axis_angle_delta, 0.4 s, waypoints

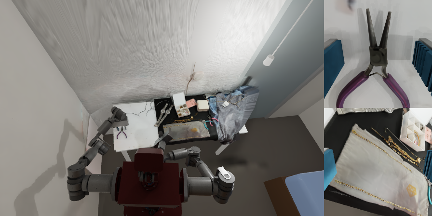R 398 -82 163, 75 -14 -65, 41 -68 61, 73. L 487 288 16, 0 0 -100, 19 -98 0, 57. Camera -122 -37 1321, 54 -1 -84, 2 -100 3

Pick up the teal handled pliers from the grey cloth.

right position: 0.1 -0.2 -0.2; rotation: -0.49 0.37 -0.78 0.4; gripper: 7.4
left position: 0.0 0.0 2.4; gripper: 7.4
